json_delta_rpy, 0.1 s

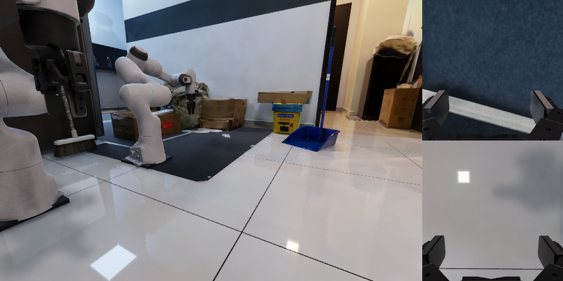R 330 -242 315, 0 0 -100, -100 0 0, 85. L -172 854 202, 0 0 -100, 27 -96 0, 72. Camera 740 -413 347, -48 84 -24, 87 50 0

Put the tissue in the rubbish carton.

{"left": {"position": {"x": 12.8, "y": 5.9, "z": -4.4}, "rotation": {"roll": 0.1, "pitch": 0.0, "yaw": -2.5}}}
